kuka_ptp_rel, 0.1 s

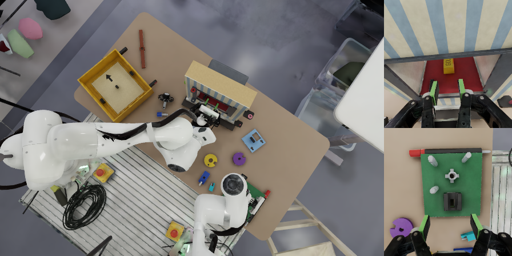R joints 16 -20 1 -151 -16 126 118, 376 -341 86, -1 -24 -97, -100 -1 2, 72. L joints -42 18 -4 -106 86 131 -113, 612 -26 191, 88 14 -44, 16 -99 0, 36. Camera 361 -111 1267, 11 8 -99, 59 -81 0

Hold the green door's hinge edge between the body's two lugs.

R: PTP_REL {A1 -0.16, A2 0.04, A3 0.51, A4 -0.36, A5 -0.77, A6 0.10, A7 1.25}
R: GRIP(72.5)
L: GRIP(35.6)
